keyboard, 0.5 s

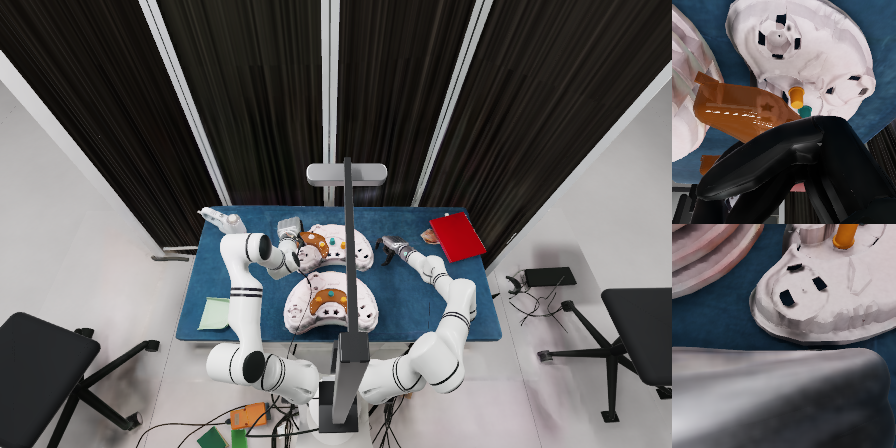R 208 1260 702, -61 77 -20, -23 7 97, 75, tips -19 82 133, -29 142 144, -35 81 101, -52 80 94, -58 82 63. L -102 1118 698, 52 85 11, -19 -1 98, 49, tips 10 86 131, 24 126 148, 29 81 93, 42 77 76, 60 72 74. Camera 1278, 2 83 56, 100 -2 0

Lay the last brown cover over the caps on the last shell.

R> z6 L> d52 f11 w33 k3 q7 l2 x22
